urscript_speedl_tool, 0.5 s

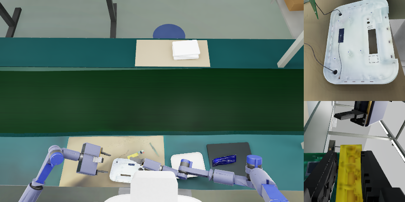R -119 1202 274, -94 -14 30, 9 -98 -17, 16. L -255 1205 251, 74 67 -7, -9 0 -100, 82. Camera 1351, -1 89 46, 100 1 0

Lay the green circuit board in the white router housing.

speedl(in_tool([0.011, 0.001, -0.007, -0.06, 0.04, -0.11]), a=5) # right
rq_move(255) # right
speedl(in_tool([-0.003, 0.001, 0.001, 0.00, 0.00, 0.00]), a=5) # left
rq_move(0) # left
